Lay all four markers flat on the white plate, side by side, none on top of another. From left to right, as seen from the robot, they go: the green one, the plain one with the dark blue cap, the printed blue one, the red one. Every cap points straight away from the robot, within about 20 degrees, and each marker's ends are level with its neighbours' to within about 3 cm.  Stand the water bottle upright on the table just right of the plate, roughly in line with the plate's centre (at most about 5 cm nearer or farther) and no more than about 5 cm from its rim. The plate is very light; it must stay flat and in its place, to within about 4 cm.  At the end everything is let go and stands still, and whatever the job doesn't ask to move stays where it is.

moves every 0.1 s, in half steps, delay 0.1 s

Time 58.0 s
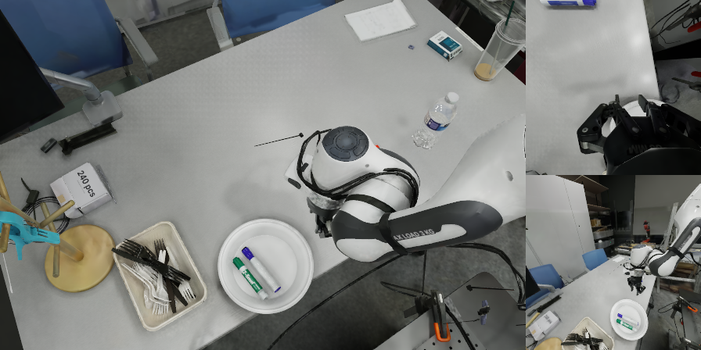C562 R533716334501600502526502404048e597572276

R540504548496438502500
R538504553495440503500
R539504555495440503500
R539504555495440503500
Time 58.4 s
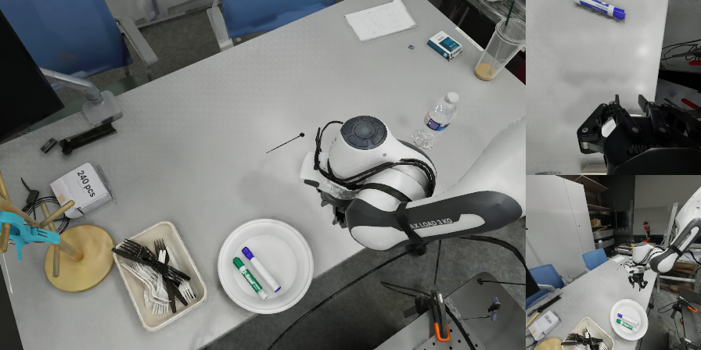C562 R541716339502600502553501415048e603573277

R537504556495440503500
R536506554495440504500
R537506556495440504500
R537506556495440504500
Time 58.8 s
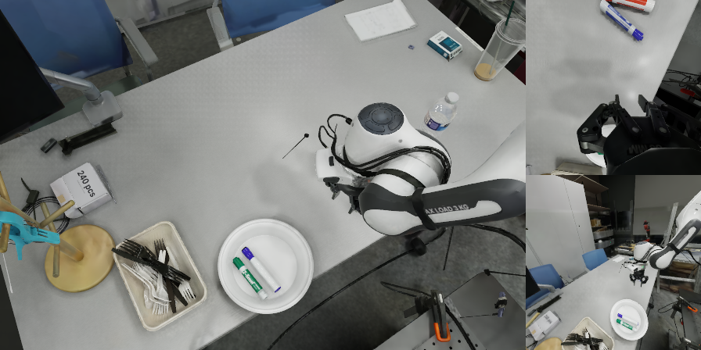C562 R549716345502600502575500434048e609575278

R537506556495440504500
R537506556495440504500
R537508556495440504500
R538508557495440504500
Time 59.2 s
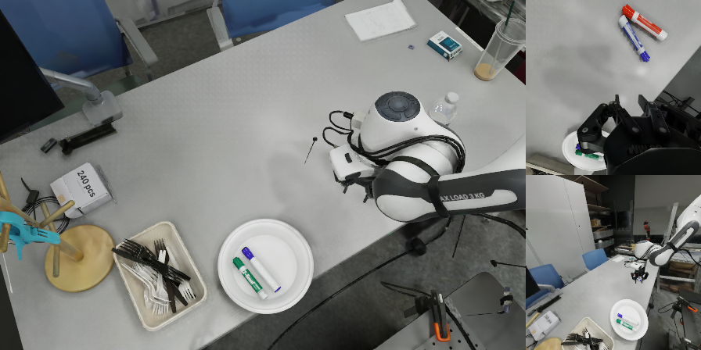C562 R557716351502600502591499458048e615578279

R538510557495440504500
R538510557495440504500
R538510557495440504500
R538512557496442506500
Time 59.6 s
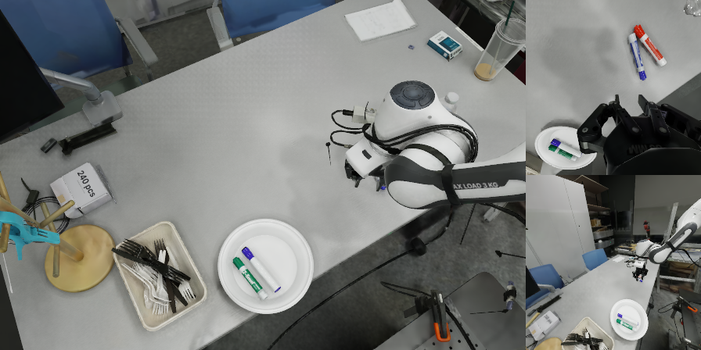C562 R565717357503600502599498486048e621581281

R538512557496442506500
R523512545496458506500
R521514541496472506500
R517516536495482504500
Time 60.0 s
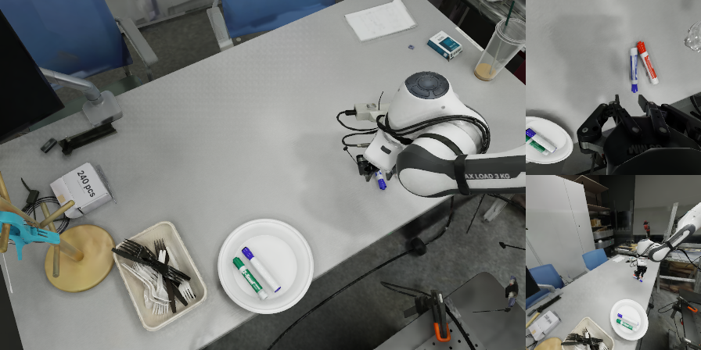C562 R572717363502600502600498509048e625585282

R517516536495486504500
R516516534497488503500
R515516533497490503500
R513516529497492503500
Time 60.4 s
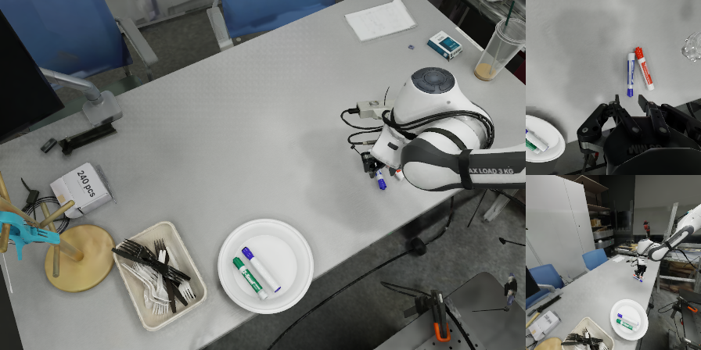C562 R574718366501600502599498514048e627587282

R515518528497494503500
R515518528497494503500
R515518528496494502500e530544517
R511518524495494503500e530544517
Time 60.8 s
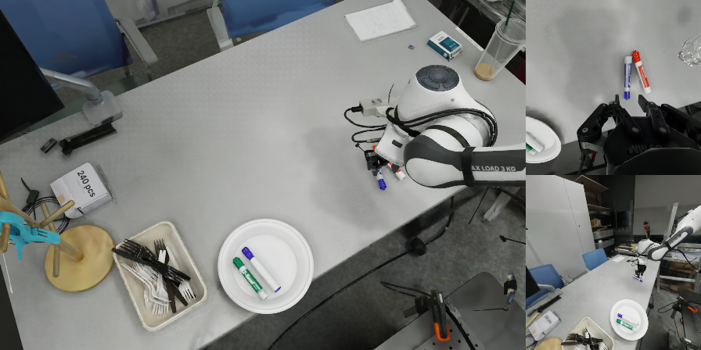C562 R577719368502600502599498515048e629589283

R505516520495496504500
R497512517496496506500
R496510515496496506500
R495508513497496503500
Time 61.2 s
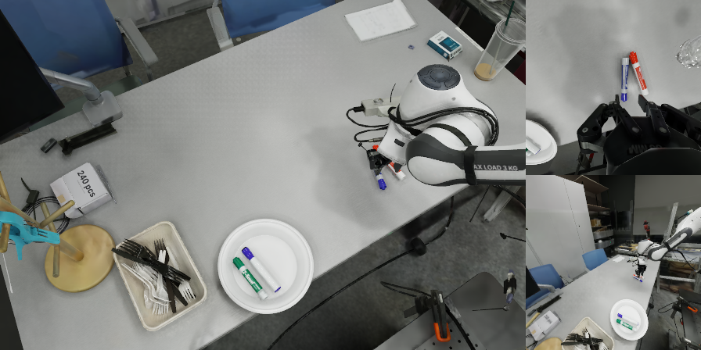C562 R578720368501600501599498516048e630591284

R495506513
R494506511
R497506508
R498506505
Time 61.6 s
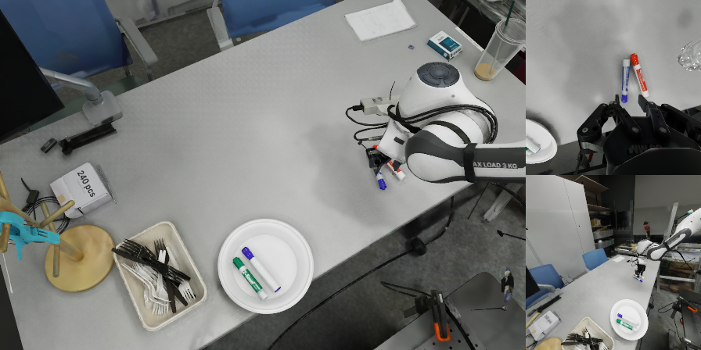C562 R577720370501600500598499517048e631593284

hold
hold
hold
R501496497
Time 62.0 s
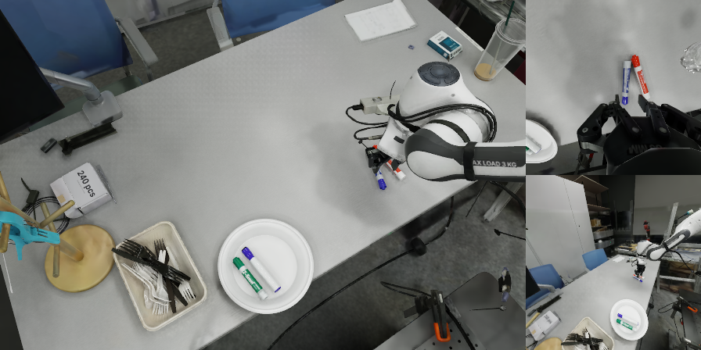C562 R577721370499600500598501517048e632594285

R501496497
R503496497
R504498498
R505498497
R504498498
R504504498500502500492
R504510498500502500492
R504522498500502500494
R504536498
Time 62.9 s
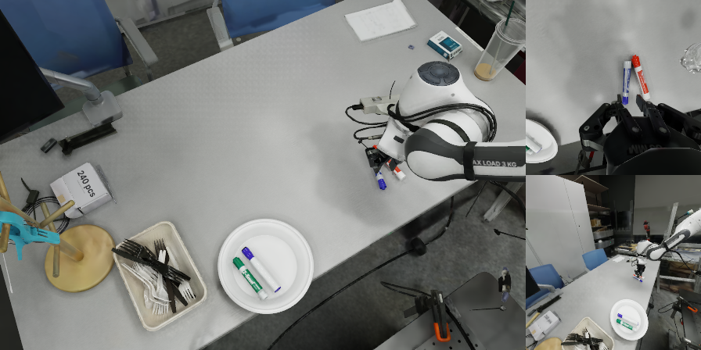C562 R577721370500600500598500517040e632594285

R499546498
R493550499
R488546503
R484540508
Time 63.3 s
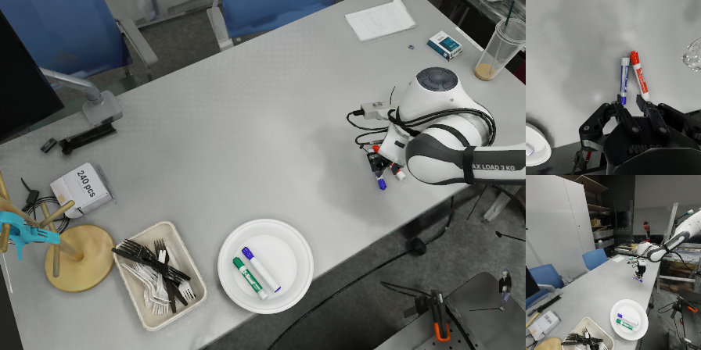C562 R579726369501600498598499519040e633596286

R484536514503504503500e504532518
R485534516503506503500e504532518
R485534516503506503500
R484534514503506505500
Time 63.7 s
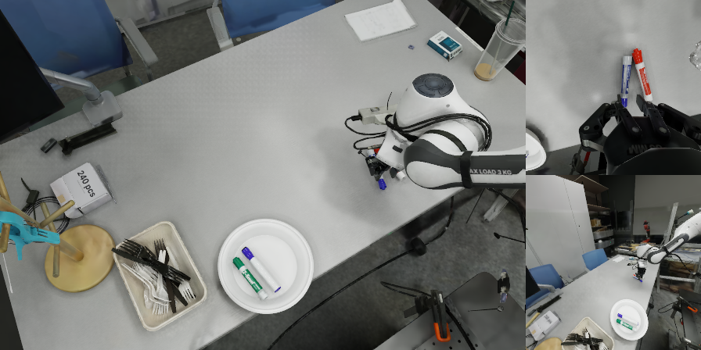C562 R579729369502600499598499520040e633598287

R486528513502506504500
R488522512503506503500
R488518512503506503500
R488516512503506503500
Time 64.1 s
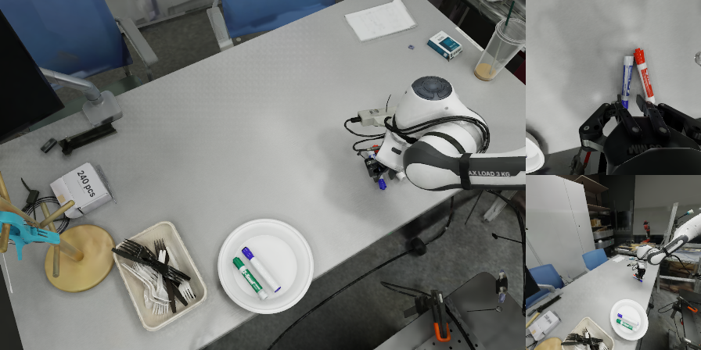C562 R579730369501600499598499520040e634600288

R485514511503506503500
R485514511503506503500
R487514510503506503500
R491510509
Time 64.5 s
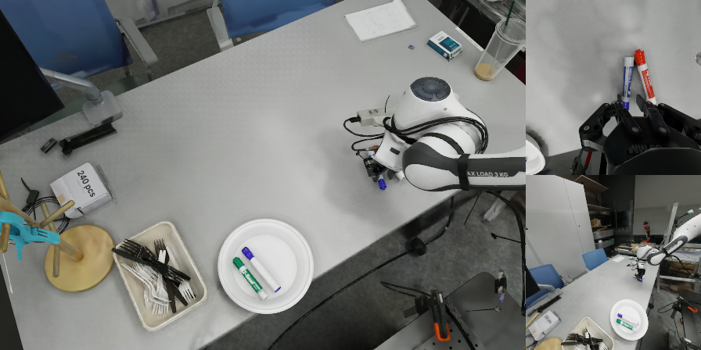C562 R578731369501600500598499518040e634601289

R495506504
hold
hold
hold
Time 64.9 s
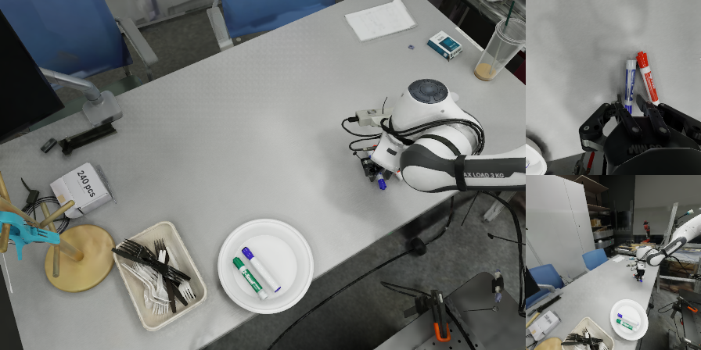C562 R577732370500600500599500516040e633601289

hold
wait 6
R502498499500498500460
R502498499500498500460
R502498499500498500462
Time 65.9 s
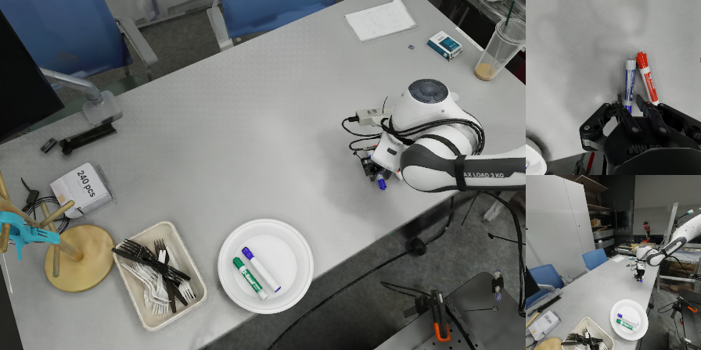C562 R577732370500600500599500517028e633601289

R501498497500500500472
R501498497500500500482
R501498497500500500484
R499498498500498500484
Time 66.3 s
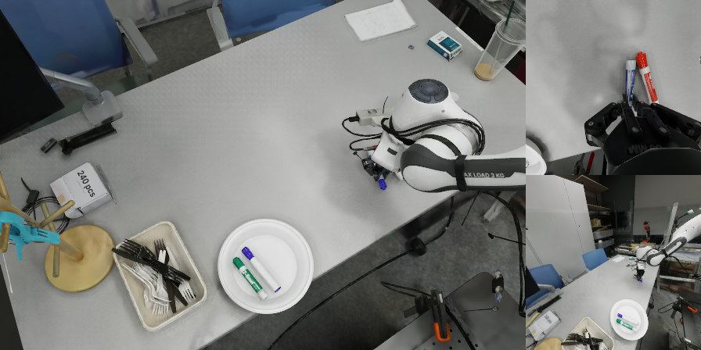C562 R577732370500600500599500516017e633601289

R499498498500498500484
hold
hold
hold
hold
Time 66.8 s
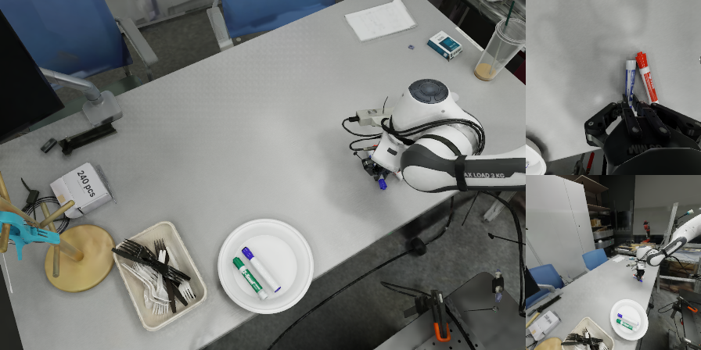C562 R577732370500600500599500517017e633601289

R497472497
R493448494
R483440483499516498490
R476440472497532497490
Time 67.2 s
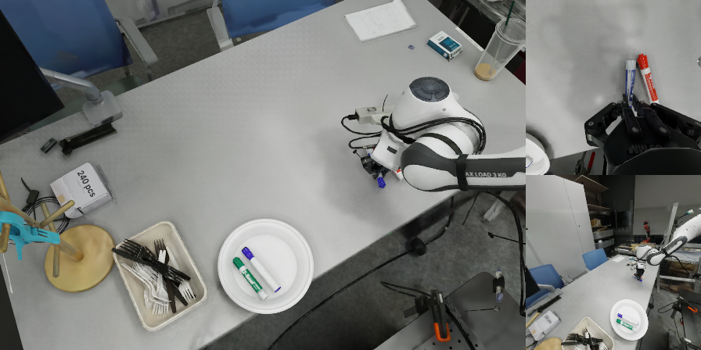C562 R575728371498600502599501517017e633599288

R468452460494548496490
R463462453494556496490
R460470452494558496490
R457476454496560495490
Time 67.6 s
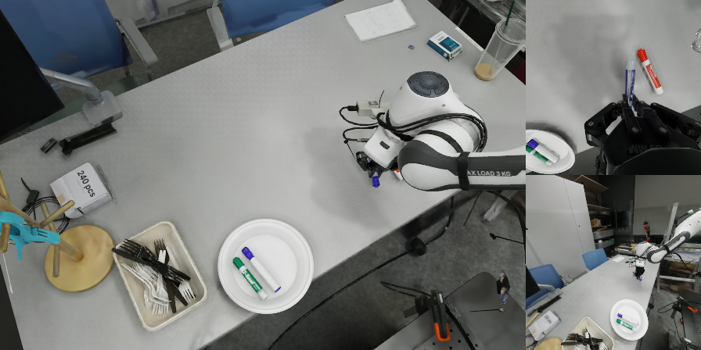C562 R569722366498600501600502494017e631594286

R454478457497562497490
R450480459498562496490
R451480461498562496490
R452480463498562496490
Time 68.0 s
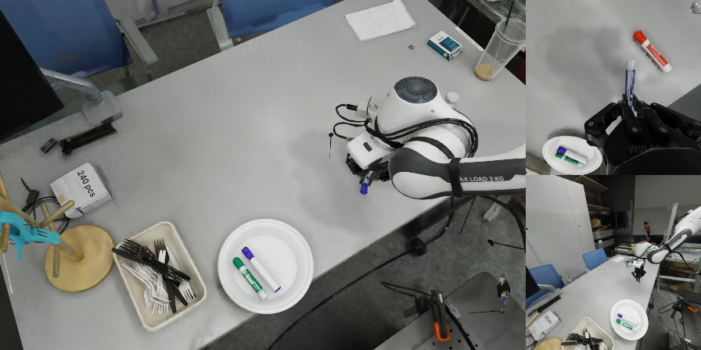C562 R562720360499600500594501467017e627590285

R452482463498562496490
R453482465501564497490
R453484465501564497490
R455486466500564496490
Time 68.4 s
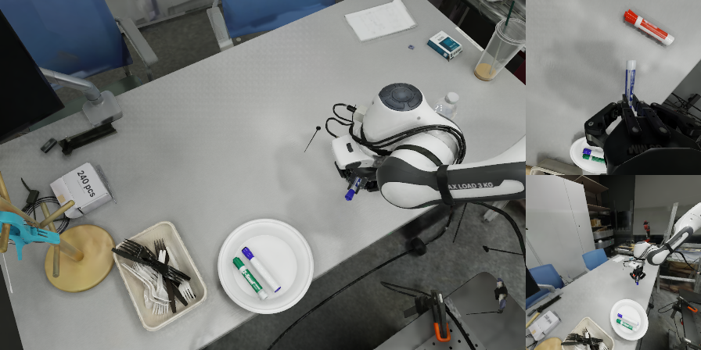C562 R553719354498600500581501441017e622586284

R456488467500562496490
R456488467500562496490
R457490469500562496490
R457490469500564496490
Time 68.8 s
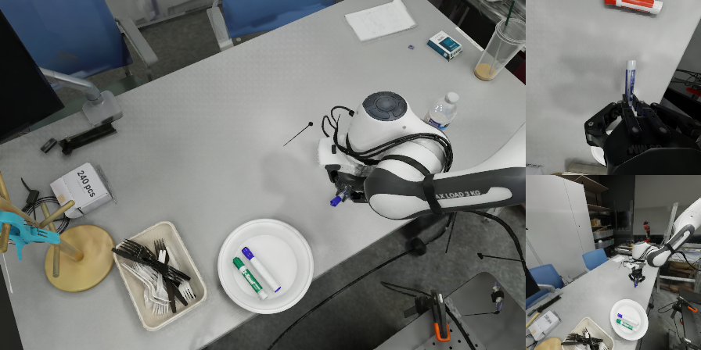C562 R546718348498600499562500421017e616582284

R457490469500564496490
R455490470503564497490
R455490470503562497490
R455492470503562497490
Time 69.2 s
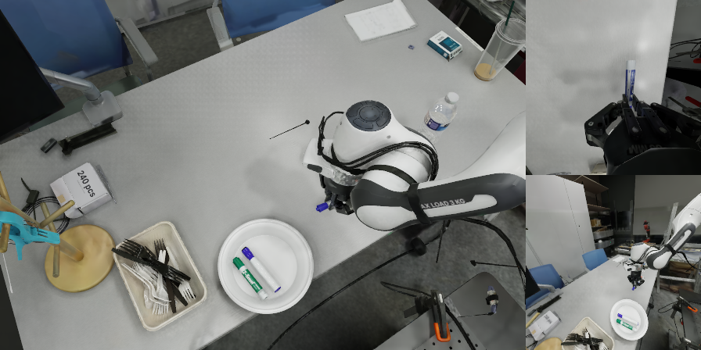C562 R538717342498600499536500407017e610580283

R455492470500562496490
R455492470500564496490
R453492471501564497490
R454492473503564497490
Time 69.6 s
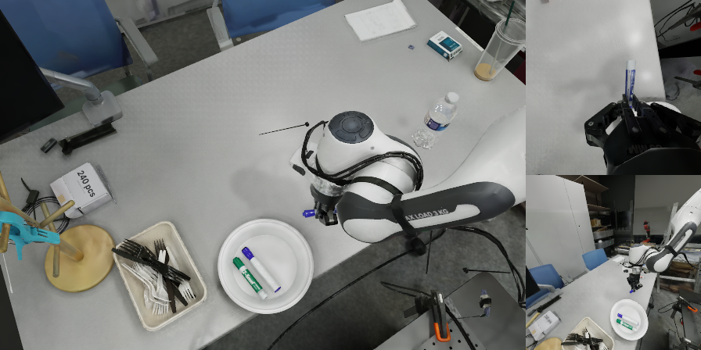C562 R530717337499600499509499400017e603577282

R455494470503562497490
R455494470502562495490
R455494470502562495490
R453494471501562497490
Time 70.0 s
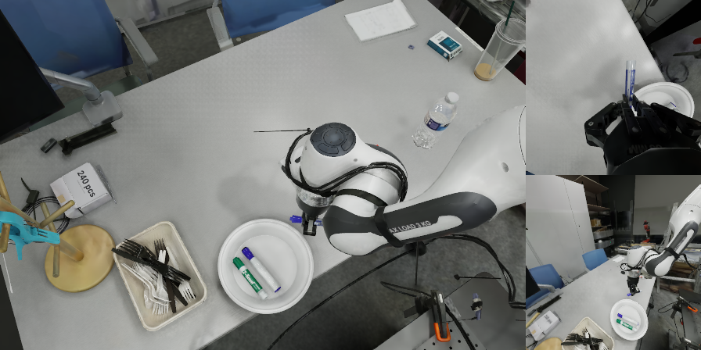C562 R523717331499600499480499402017e597576281

R452496472501564497490
R453498471501564497490
R453498471503564497490
R453500471503562497490
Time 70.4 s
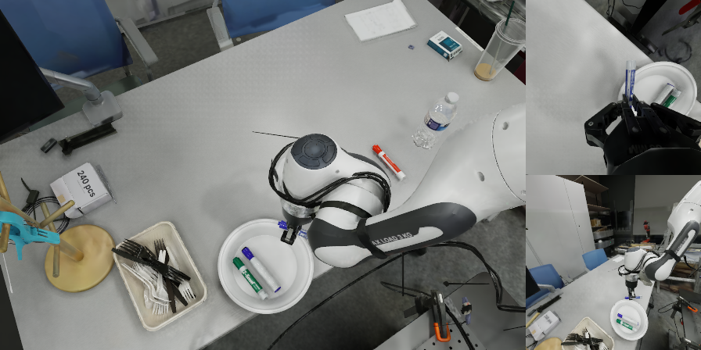C562 R515718326499600499453498412017e590575280

R453500471503562497490
R453502471501562497490
R467498482501546497490
R472502487501532497490
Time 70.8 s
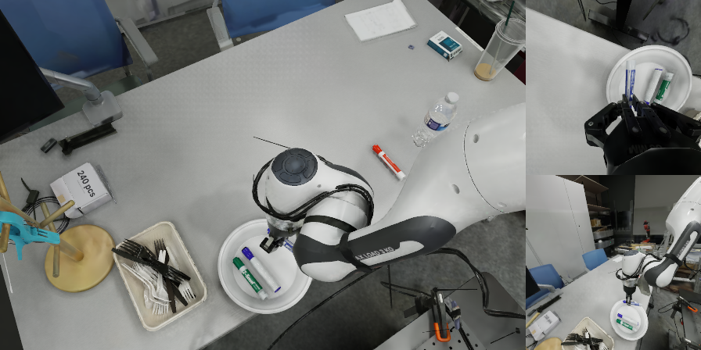C562 R508719320499600499432499427017e585575279

R474506492501522497490
R475510494501518497490
R475510494501516497490
R474510497502514499490
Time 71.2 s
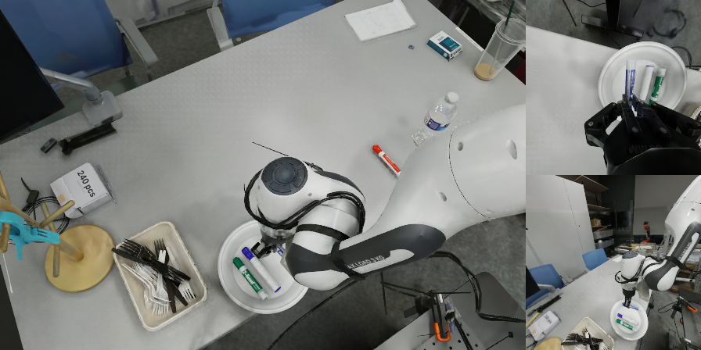C562 R505720318500600499427499432017e582575279

R475510498502512499490
R476510500500510500490
R477512502499510498490
R477514502499510498490
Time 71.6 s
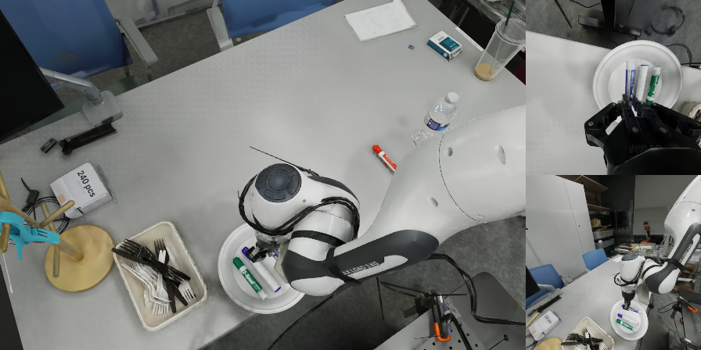C562 R503721316499600500425499434017e580575279

R480514505499508498490
R483512506499508498490
R486512509499506498490
R489510510499506498490
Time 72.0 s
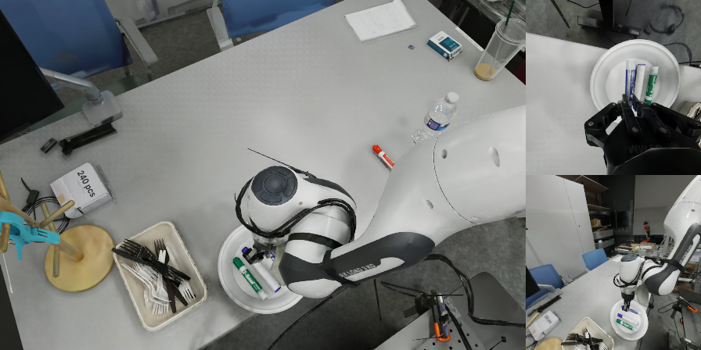C562 R502721315500600500424500435017e579575279

R489510510499506498490
R488510508499506498490
R490510507
R493508503
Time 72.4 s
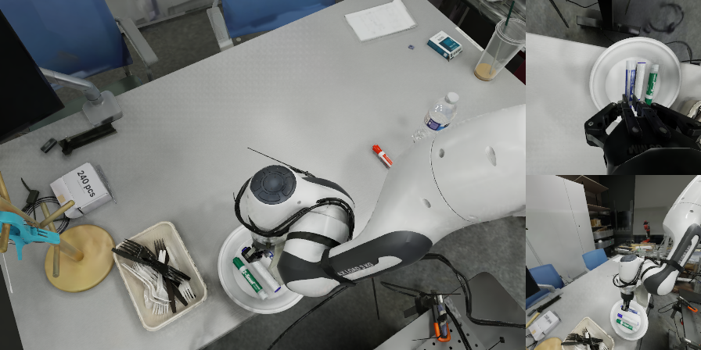C562 R501722316499600500423499436017e578576279

R497506503
hold
R505498502
R504496500
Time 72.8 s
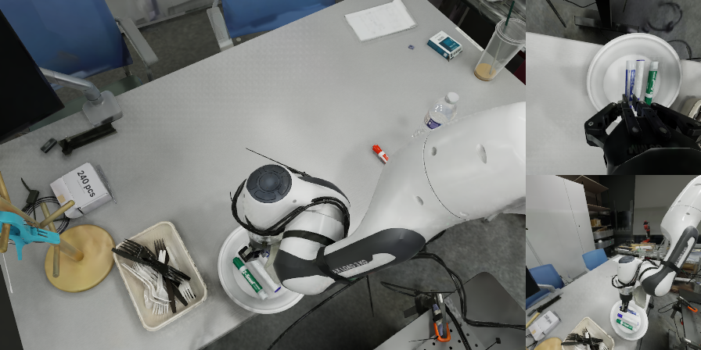C562 R500723317500600499422499437017e578577281

R504496500
R504496498
R504496498
R502496499
R502496499
R502496499
R502510499
R502520499
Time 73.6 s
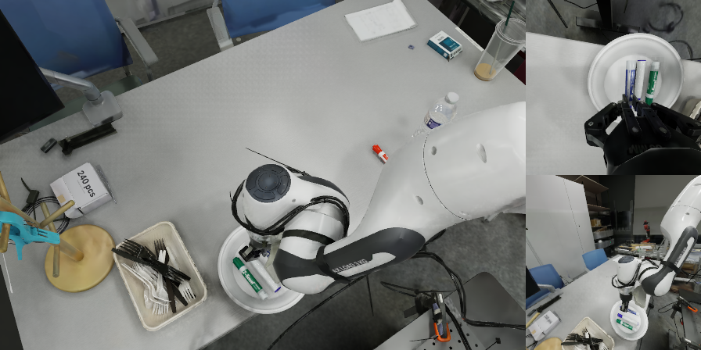C562 R500723317500600499423500437017e577578281

R501530497
R499536498
R497536497
R491534500
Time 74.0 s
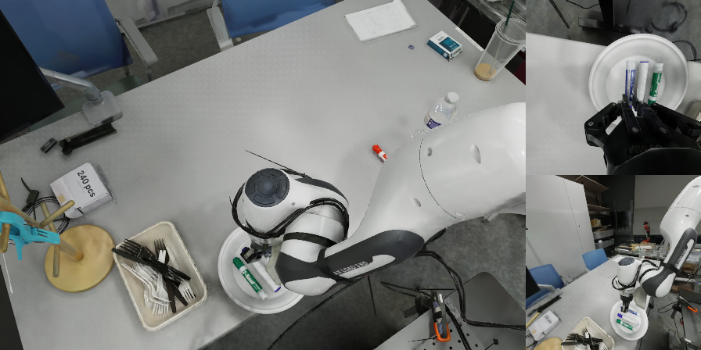C562 R502725316503600500423502436017e577578281

R487534501
R486532502499500507490
R484532503499500507490
R484526503499500507490
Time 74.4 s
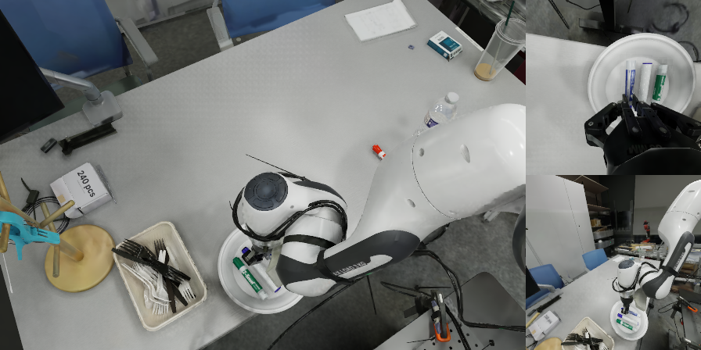C562 R502728316503600500423503436017e576580283

R484520503499500507490
R484514503499500507490
R486512502499502507490
R486512502499502507490
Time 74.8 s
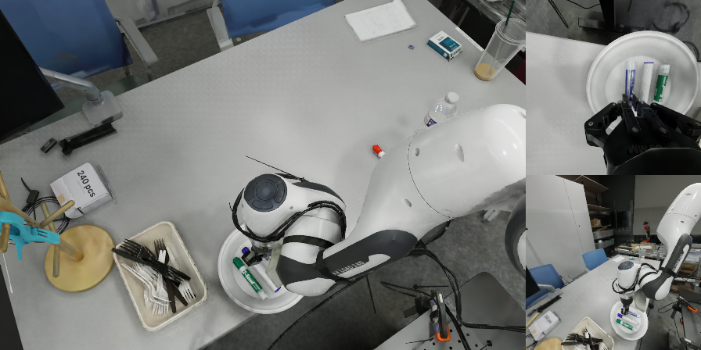C562 R502729317503600500423502436017e575581284

R489512501499500507490
R493510499
R496506500
hold
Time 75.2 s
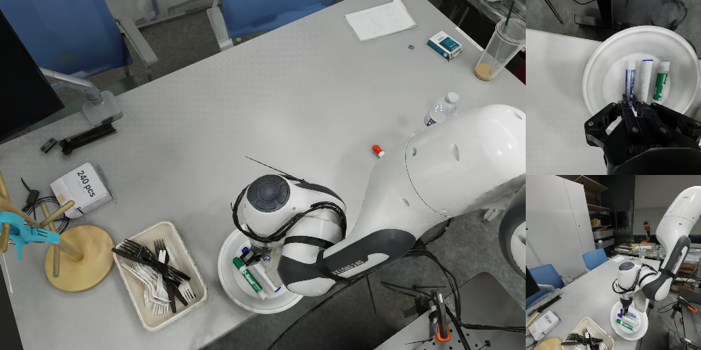C562 R501731317500600500423500437017e575582285

hold
R501496502
R502496499
hold
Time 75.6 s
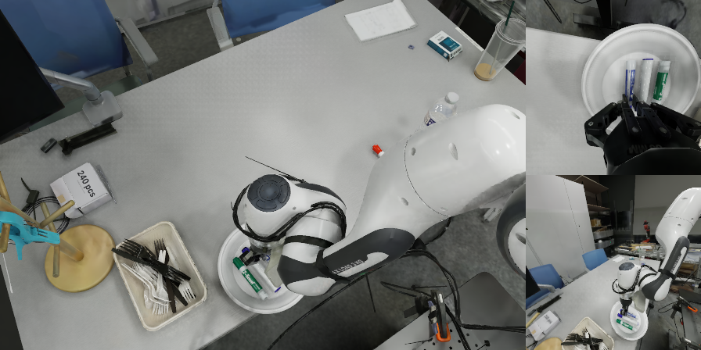C562 R500731317500600500423499437017e575583285

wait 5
R502496499499500498514
R502496499499500498507
R502496499499500498507
hold
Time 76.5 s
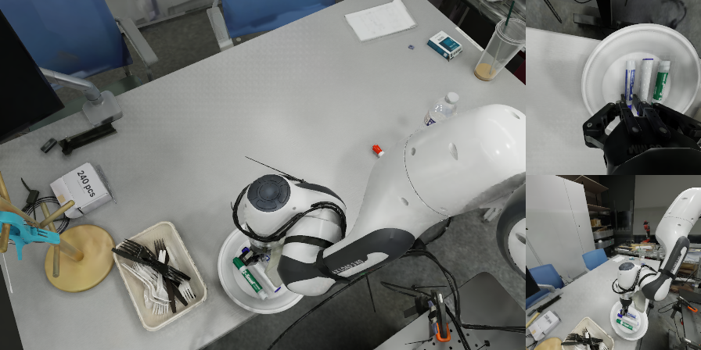C562 R500731317500600500423499437023e575582285

hold
R502498499
R504498498
R504498498
R504498498
R504500498
R503472501
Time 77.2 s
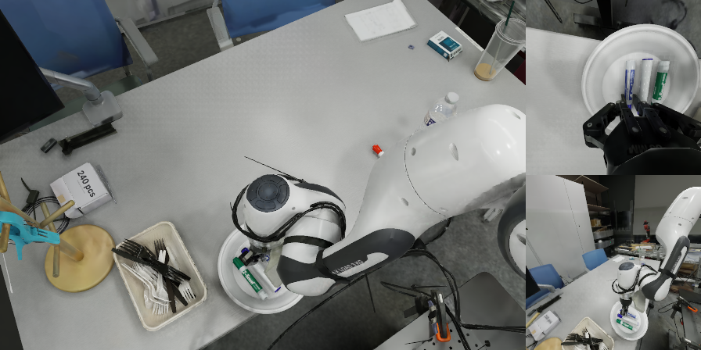C562 R500731317500600500423500436023e575582284

R503446501
R524436520
R550438536
R575450547502502499500
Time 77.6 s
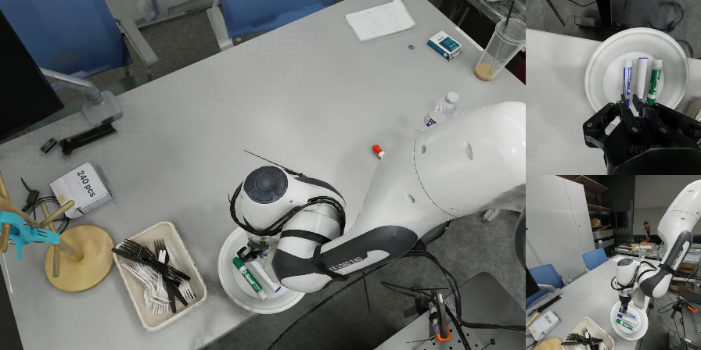C562 R501723319500600499423500437023e578579282

R564470534
R567482535
R567488535498502501500
R572488541499504503500
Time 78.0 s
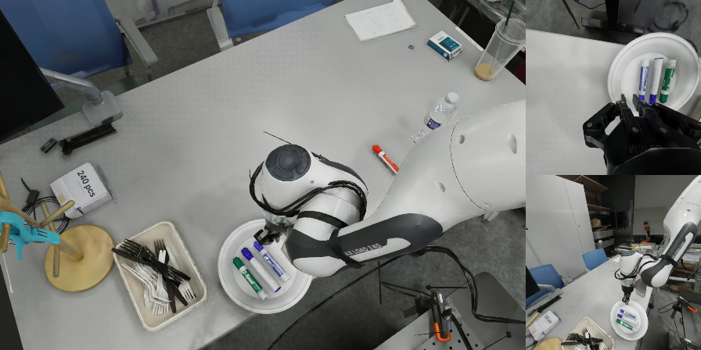C562 R511719326501600500422501437023e583575279

R561490536
R562490539
R563490541
R568490548501502502500
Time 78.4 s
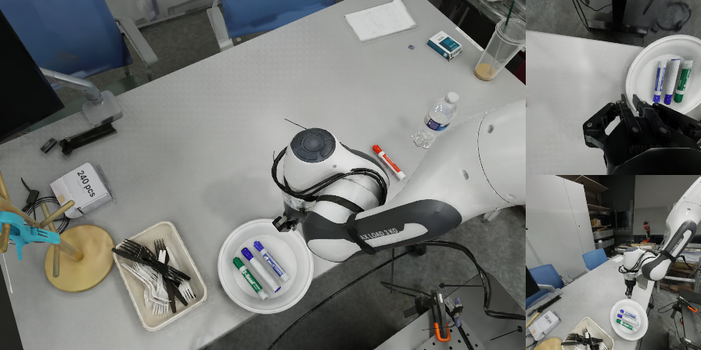C562 R521718333501600500421500439023e588574279

R557492537
R561494540
R562496544500504500500
R571496553
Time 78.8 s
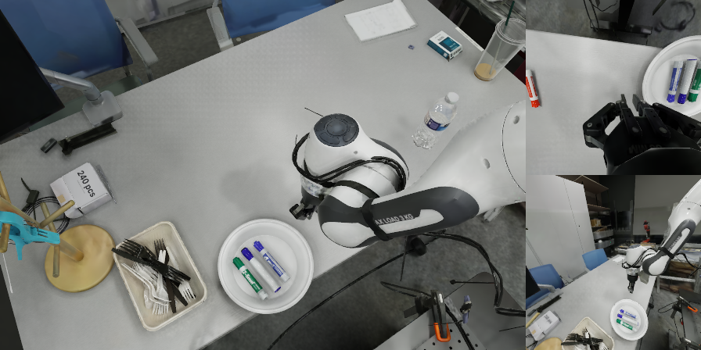C562 R530717339501600500420500440023e592574279

R559496546
R562498553501504502525
R564500556501504502525
R571500562501504502522
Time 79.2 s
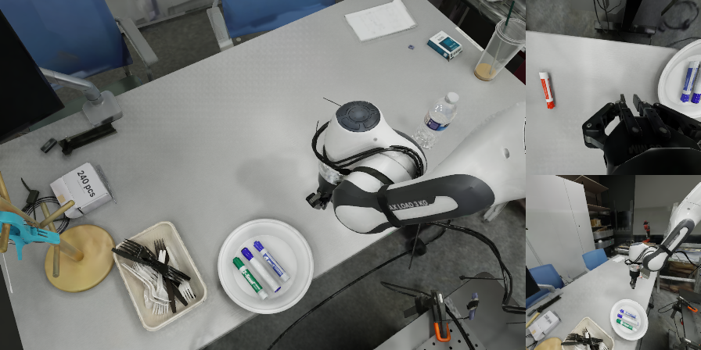C562 R540716346501600500419501441035e596573278

R558502553499502503513
R560506554
R561508555499502503500
R567512564499504503500
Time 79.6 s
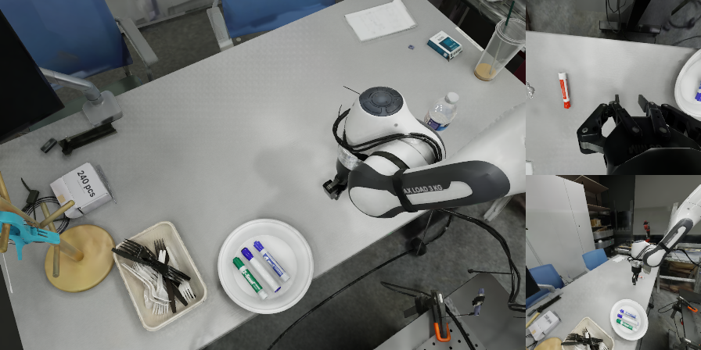C562 R550715353501600501419501442048e600574279

R552516555
R555518556497504503500
R556520560497504503500
R564522567497504503500
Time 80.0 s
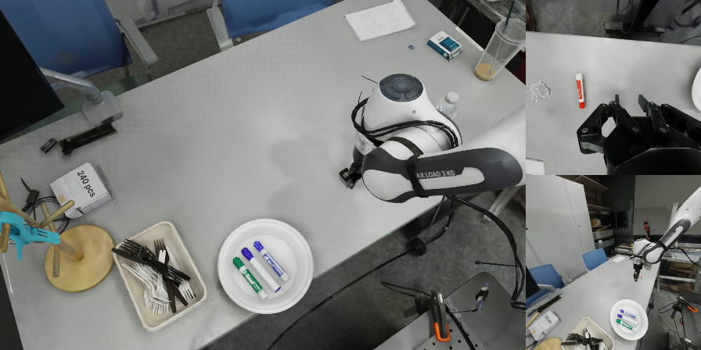C562 R559714360502600501418502443048e603575280

R553522557498504505500
R556524560498504505500
R559526561498504505500
R563526565
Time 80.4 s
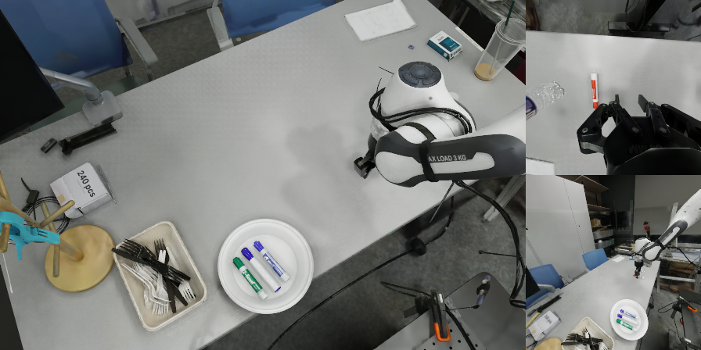C562 R569715367502600501417502444048e607578282

R553524557
R547528553
R540530548
R535532543
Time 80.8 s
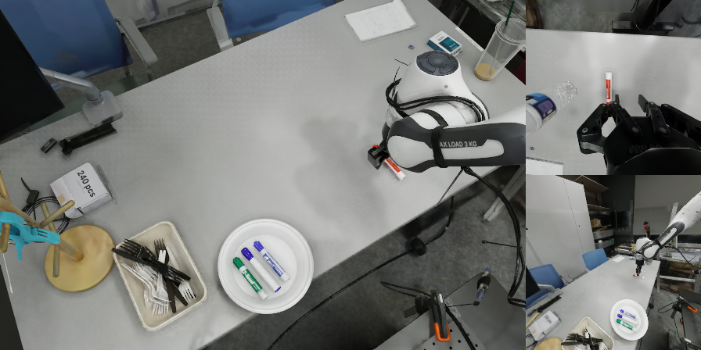C562 R577715374502600500417502445048e610580284

R531532538
R527530534
R525528530
R522526527
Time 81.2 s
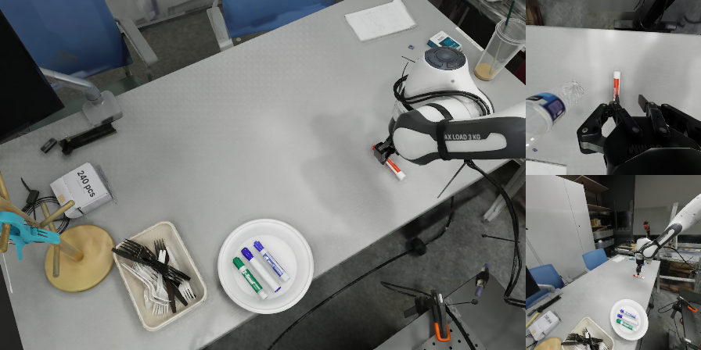C562 R580717377501600500417501445048e612583286

R521526526
R521526526
R521526526
R519524522
